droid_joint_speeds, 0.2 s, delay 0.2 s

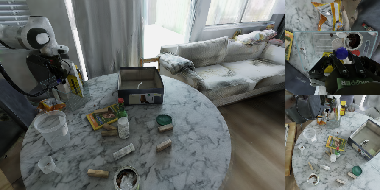R joints 37 25 -9 -105 4 132 21, 568 310 129, 0 0 -100, -8 100 0, 40. Camera 222 -526 570, 67 47 -58, 58 -82 1

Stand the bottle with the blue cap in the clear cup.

[0.00, 0.00, 0.00, 0.00, 0.00, 0.00, 0.00, 1.00]
